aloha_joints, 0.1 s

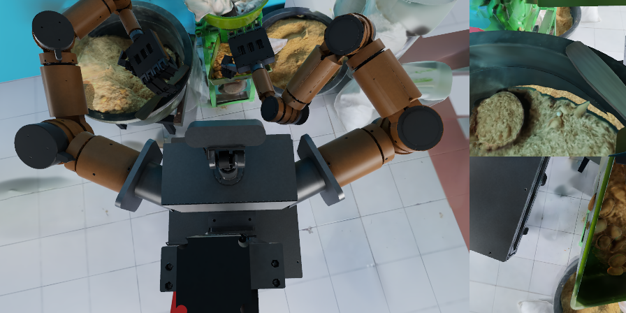R joints 14 97 140 103 26 -104 -45, 379 -32 668, 1 11 -99, -93 38 4, 32, tips -96 -78 145, -92 -109 148, -67 -125 145, -37 -90 43, -19 -109 35. L joints -30 64 -143 53 -33 112 124, 330 249 610, 6 -23 -97, -51 -85 17, 59, tips -94 72 151, -109 132 153, -85 151 152, -37 91 42, -18 109 35. Camera -221 -20 1591, 25 0 -97, -3 -100 -1
[-0.529, 1.109, -2.503, 0.917, -0.568, 1.951, 2.169, 0.39, -0.094, 0.072, 0.151, -0.109, 0.132, 0.153, -0.085, 0.151, 0.152, -0.037, 0.091, 0.042, -0.018, 0.109, 0.035, 0.243, 1.697, 2.446, 1.806, 0.445, -1.809, -0.781, 0.21, -0.096, -0.078, 0.145, -0.092, -0.109, 0.148, -0.067, -0.125, 0.145, -0.037, -0.090, 0.043, -0.019, -0.109, 0.035]

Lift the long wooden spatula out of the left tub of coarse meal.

[-0.522, 1.112, -2.503, 0.907, -0.567, 1.956, 2.170, 0.39, -0.095, 0.071, 0.152, -0.109, 0.133, 0.153, -0.085, 0.152, 0.152, -0.037, 0.091, 0.042, -0.019, 0.109, 0.035, 0.243, 1.697, 2.446, 1.806, 0.445, -1.809, -0.781, 0.21, -0.096, -0.077, 0.146, -0.091, -0.108, 0.147, -0.067, -0.125, 0.145, -0.037, -0.090, 0.043, -0.019, -0.109, 0.035]
